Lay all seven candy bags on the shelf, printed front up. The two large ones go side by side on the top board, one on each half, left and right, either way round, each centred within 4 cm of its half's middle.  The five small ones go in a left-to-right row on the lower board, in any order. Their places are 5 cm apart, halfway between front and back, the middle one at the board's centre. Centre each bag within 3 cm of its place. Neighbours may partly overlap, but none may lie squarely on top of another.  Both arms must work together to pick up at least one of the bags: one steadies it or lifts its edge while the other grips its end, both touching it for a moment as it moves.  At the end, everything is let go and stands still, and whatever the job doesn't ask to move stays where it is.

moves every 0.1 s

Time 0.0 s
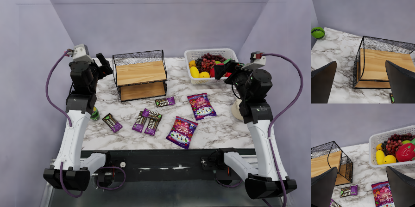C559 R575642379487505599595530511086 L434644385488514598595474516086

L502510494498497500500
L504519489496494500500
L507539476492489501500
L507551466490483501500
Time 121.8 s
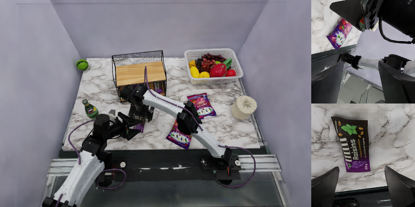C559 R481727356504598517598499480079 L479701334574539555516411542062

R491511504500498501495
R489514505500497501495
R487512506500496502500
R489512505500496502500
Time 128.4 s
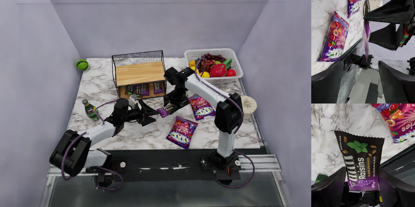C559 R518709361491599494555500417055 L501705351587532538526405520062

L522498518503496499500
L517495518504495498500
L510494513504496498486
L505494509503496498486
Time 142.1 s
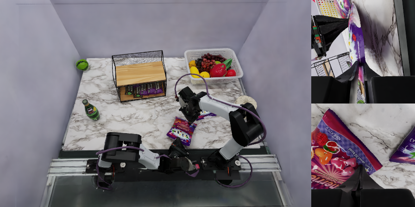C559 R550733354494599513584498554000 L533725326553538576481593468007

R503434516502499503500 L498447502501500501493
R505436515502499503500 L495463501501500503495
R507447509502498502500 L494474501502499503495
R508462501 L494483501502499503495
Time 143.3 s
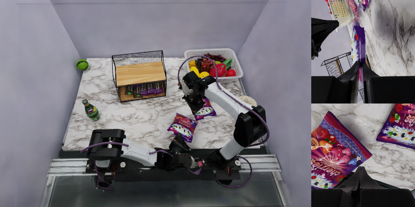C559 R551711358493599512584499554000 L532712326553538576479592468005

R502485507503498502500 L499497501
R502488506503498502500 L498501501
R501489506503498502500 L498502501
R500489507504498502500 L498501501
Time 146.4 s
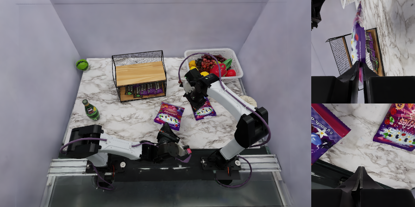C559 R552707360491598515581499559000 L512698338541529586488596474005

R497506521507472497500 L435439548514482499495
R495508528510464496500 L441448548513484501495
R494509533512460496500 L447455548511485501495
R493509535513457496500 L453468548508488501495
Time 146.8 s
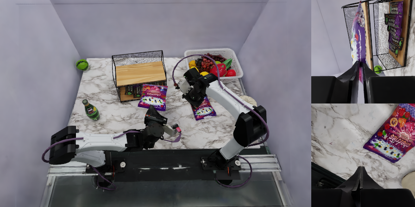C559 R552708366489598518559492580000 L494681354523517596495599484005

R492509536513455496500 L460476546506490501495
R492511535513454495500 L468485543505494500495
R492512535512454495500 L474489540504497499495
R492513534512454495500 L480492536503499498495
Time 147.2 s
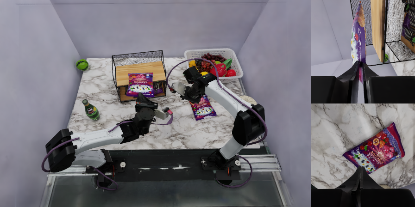C559 R550709375484596524522480595000 L480677367509513599496599487005

R492515533512454495500 L483494534503500497495
R492520531511455495500 L486497531503501497495
R492524528511456495500 L488498531503501497495
R492535522508464496500 L489498529503502497495
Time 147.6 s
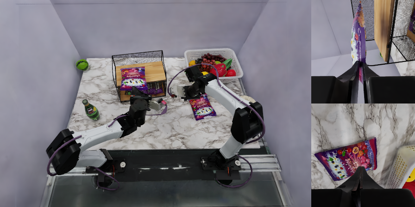C559 R549711384478594527483469594000 L472677377501513599497599487005

R492544517507470497500 L490497528503502496495
R492544511504480499500 L491496527504502496495
R493541507503488500500 L492496527505502496495
R493527505502493501500 L494496524505502495495
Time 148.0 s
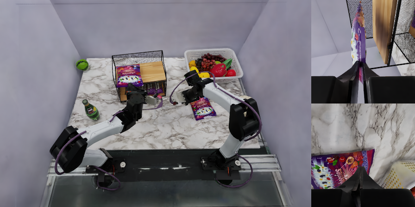C559 R548721386476594525465467588000 L466680384497514599497599486005

R494517503502496501500 L496496522505503495495
R495512501501497501500 L498497519506503495495
R496512499 L500499517506504495495
R497513497 L502503514506504495495
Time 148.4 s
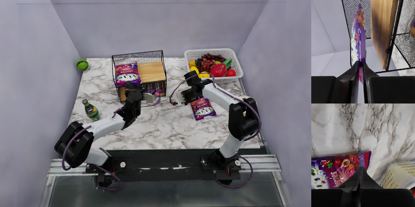C559 R548722388475593528463465586000 L464683390495513599498599487005

R498513496 L503507510505505496495
R498512495 L504511507505505496495
R498508497 L503515505504505497495
R498503499 L503514505504504497495
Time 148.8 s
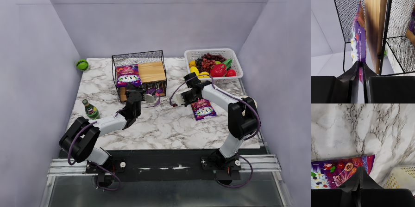C559 R548725387475593526463466586000 L464689391495513599499599487005

L503512505505504497495
L503507504505504497514
L502507503504504497509
L501505501503504498538
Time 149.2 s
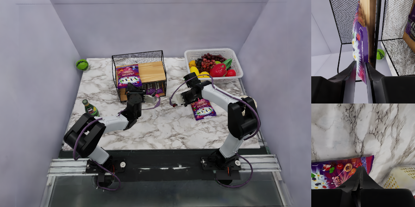C559 R547725387474593526463466586000 L464692392495510599500599489019

L501503501502504498528
L501502501502504499522
L502503501501504499500
L502504500500504500500
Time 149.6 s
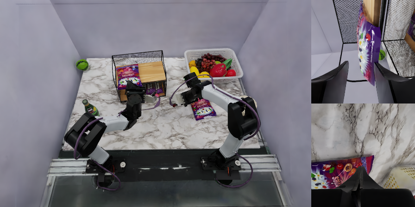C559 R547725387474593526463466586000 L464691392496508600502600492043

L502506500499504500500
L502506500499504500500
L501508497499503500500
L501509493
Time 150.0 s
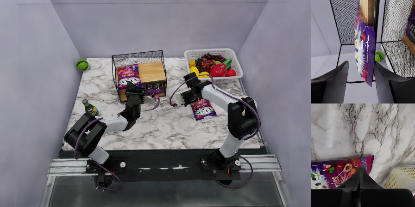C559 R547725387474593526463466586000 L464693392498509600501600491043

L501508484
L501505477
L502499475
L503492476503500498500
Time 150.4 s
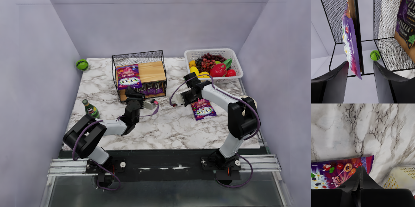C559 R547725387474593526463466586000 L464698387501512599499599488043

L501488485503498497500
L499491491502498498500
L499494495501498498500
L499495496
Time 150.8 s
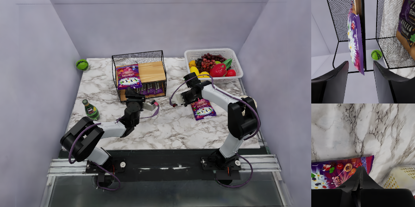C559 R547725387474593526463466586000 L464696385501510600500600490043

L499496496
L500496496
L500497496
L501500497
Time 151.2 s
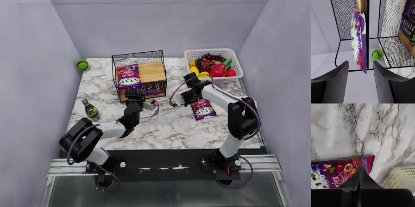C559 R547725387475593526463466586000 L464694384500508600501600492043

L500502499
L500503500
L500502500
hold
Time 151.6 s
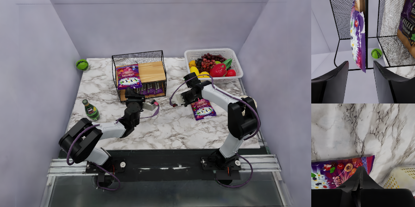C559 R547725387475593526463466586000 L464695384499509600501600491043

hold
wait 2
R499509500
R499518500
R499527499
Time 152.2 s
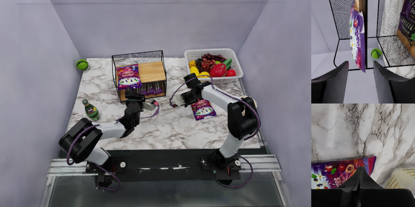C559 R548727386475593525463467587000 L464695384499509600501600491043

R498532501
R497531504
R495527507
R495521508503500502500
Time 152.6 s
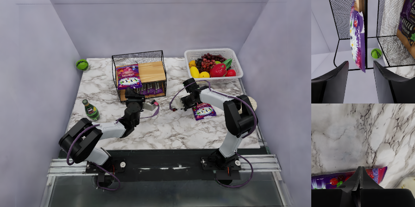C559 R548736385476594523462469587000 L464695384499509600501600491043

R495519508503500502500
R496513506503500502500
R496509505
R496505505
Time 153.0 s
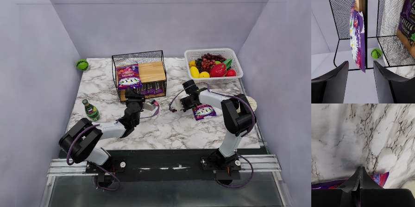C559 R548738386475594525463467587000 L464695384499509600501600491043

R497504504
R497505503
R498505502
R498505501
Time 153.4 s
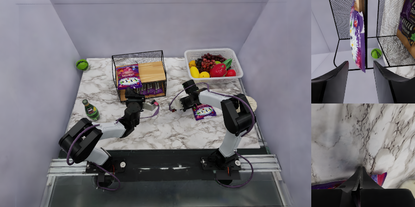C559 R547738387474593526463465586000 L464695384499509600501600491043

R499504500
R499504499
R500504498
R500504497
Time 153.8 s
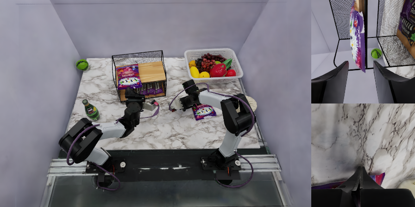C559 R547738388474592527463464586000 L464695384499509600501600491043

R500504497
R501504497
R501499497
R501494497
R509494502498503499500
R518494507498506499500
R525494517498508499500
R530494526499510499500
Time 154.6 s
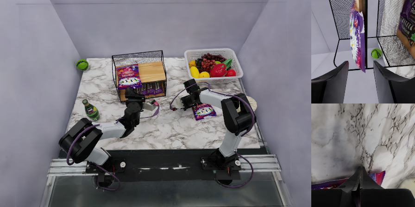C559 R549738390474592528466464587000 L464695384499509600501600491043

R535494530499512499500
R536495529499512498500
R500500500500500500500
R500500500500500500500
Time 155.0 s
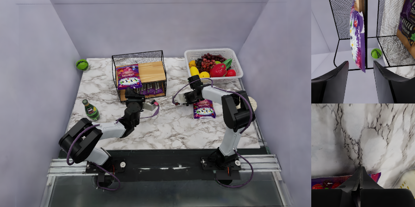C559 R554738395475592530472463589000 L464695384499509600501600491043

R496501492
R497500492
R497500492
R498500492
R497496492
R497492492
R498493491494499499500
R498493491491499497500
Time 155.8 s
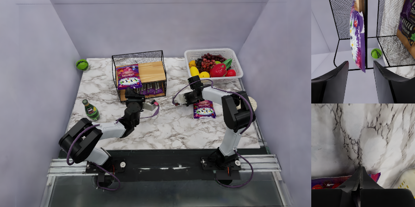C559 R554738395475592531471463588000 L464695384499509600501600491043

R498492492488499496500
R499492494486500496500
R501493495485501495500
R502492494484501495500
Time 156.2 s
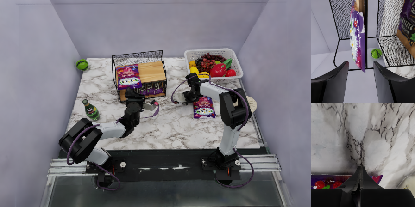C559 R554739395479596519469475592000 L464695384499509600501600491043

R506492496485502495500
R510492498485503496500
R518492502488506497500
R523492506492507498500
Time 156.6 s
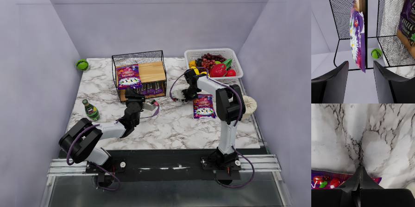C559 R554739396482598508470487594000 L464695384499509600501600491043

R530493509495509498500
R534493510497509498500
R535493510497509498500
R535493509498509498500
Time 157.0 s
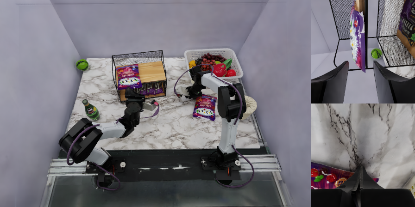C559 R562739399482598508478488597000 L464695384499509600501600491043

R536493507498509498500 L511504498499502500500
R536493506498509497500 L523507495498505501500
R535493504498509497500 L547514491496510502500
R533493503498508497500 L564520489494513503500
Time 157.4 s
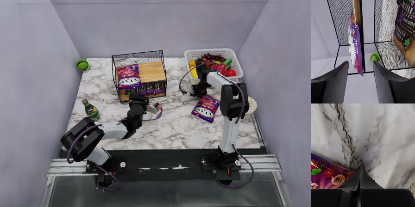C559 R570739402482598509486489598000 L473697381507511599499599489043

R524486503499506497500 L579524487493516502500
R515478503499504496500 L584525486492516502500
R509468503499502496500 L585528485491516502500
R506458503499502497500 L585530485491516503500
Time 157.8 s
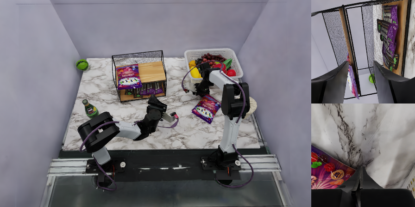C559 R573736403482598508489490599000 L500704377526518595493598484043

R506458502500502497500 L585532484490516504500
R507462499500502497500 L586534483490517504500
R514469491498504497500 L587535481490518504500
R521469488497506498500 L588536480490519504500
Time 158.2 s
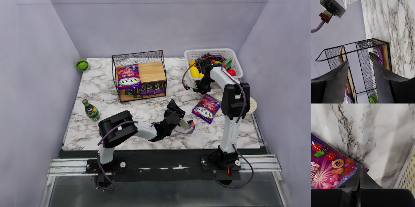C559 R573731402482598505489492599000 L527711372541524588487597479043

R534472482496509499500 L585537480490519505500
R546474477496513500500 L582536480490519505500
R548479475497514500500 L570532481491517505500
R543484472496512501500 L560530483491515505500
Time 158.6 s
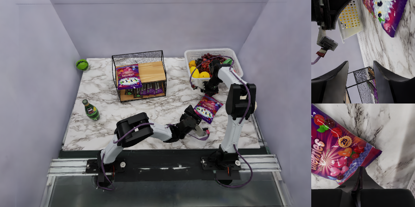C559 R586731398483599502501498600000 L552719367555530577481595476043

R529487475497508501500 L544525486493512505500
R520488481498506501500 L533522489493509504500
R511485487499503501500 L518518492495506504500
R505480493 L510514495496504503500
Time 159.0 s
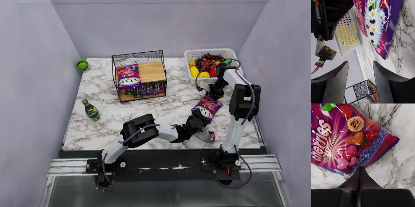C559 R592733393482598499507503600000 L561722365561534572477594475043

R503480495 L505512496496502502500
R502480495 L505510497497501502500
R502480495 L504510497497501502500
R502479495 L504509497497501502500
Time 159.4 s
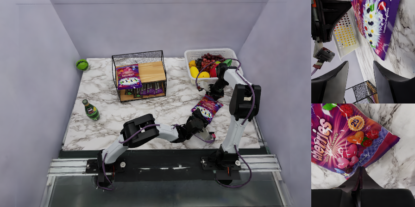C559 R592732393482598499507503600000 L561723365561536571476593474043

R503481496 L503509497497501501500
R503486497 L502506498
R502493500 L501503499
R501499502
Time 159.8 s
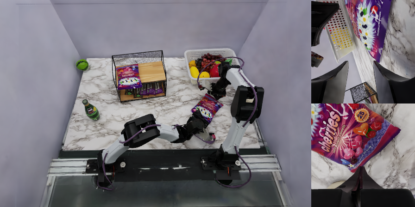C559 R593728391482598500508502600000 L562725364561538569474592472043

R500501503 L501498501
R500501504 L501498501
R500500505 L500498501
R500501504
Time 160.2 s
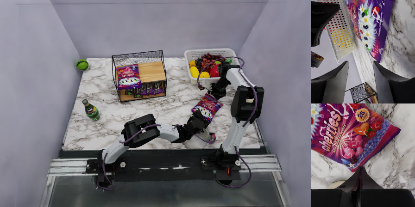C559 R593727391482598500508501600000 L562725364561538569475593472043

R500501503
R500503501
R500503501
R500503501
R500503501
R500503501
R500503501
R500502501
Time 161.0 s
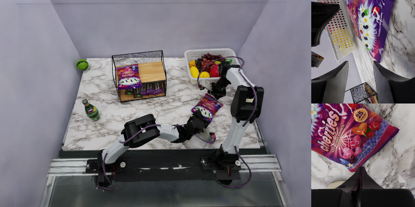C559 R593728391482598500508502600000 L562725364561538569475593472043

hold
hold
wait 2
R500509501 L502505494501497500500
R501518501 L505509488500495500500
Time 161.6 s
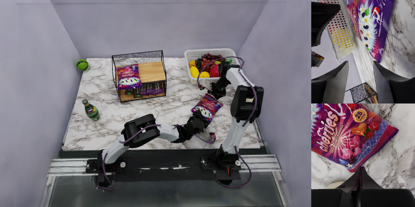C559 R593728392482598501508501600000 L562725364561538570475593472043

R502524500 L507516490500495500500
R502529496 L509519494500496500500
R501530494 L507515502500496499500
R501528494 L506510508501496498500
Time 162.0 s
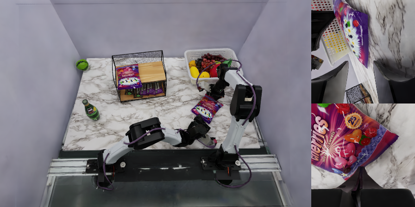C559 R593734394482598502507500600000 L565733360560540570473592471043

R501526494 L507504509501497497500
R501526492 L506504510501497498500
R501523490497500500500 L507504512
R500521488496500500500 L508503515
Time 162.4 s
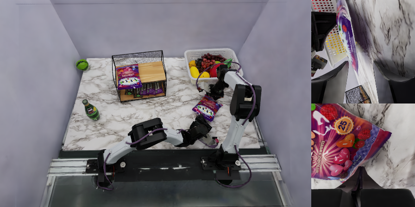C559 R593736396482598506507495600000 L568733361560537571476593472043

R500519485494500500500 L508502518
R499517484493500500500 L507500520
R499516483493500500500 L505499520
R499516483493500500500 L506498519
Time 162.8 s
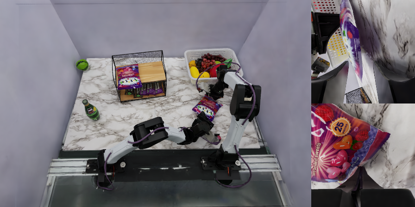C559 R594737396483598507507494600000 L570732366559536572478593472043

R499515483493500501500 L504500513499499502460
R499513483493501501500 L502502509499500503460
R498512482492501501500 L499505506499500503468
R498510482492501501500 L498506506499500504490
